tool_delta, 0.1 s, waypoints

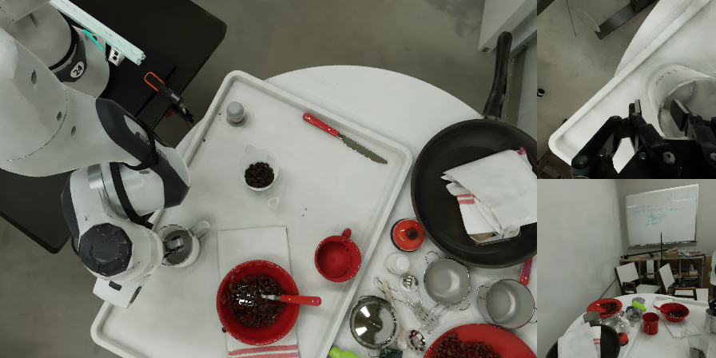R -216 1041 41, -1 100 0, 94 1 34, 40. Camera 1120, 0 98 18, 100 0 0

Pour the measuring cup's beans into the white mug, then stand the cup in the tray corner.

R501510436500500500499
